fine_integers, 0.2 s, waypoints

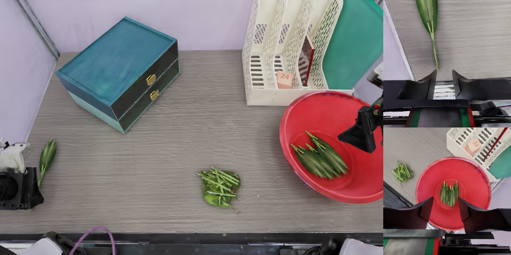R 280 -361 216, 56 48 -67, 64 -76 -1, 71. L 151 448 57, 40 -4 -92, -4 -100 3, 40. Camera -7 4 707, 50 2 -86, 1 -100 -2
27988,-36088,21576,-24767,-8970,-10922,7077,15146,44772,5677,30389,-480,6299,3986

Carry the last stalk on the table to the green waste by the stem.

27980,-36083,21574,-24766,-8967,-10917,7172,15594,46688,6144,30676,283,6592,3978
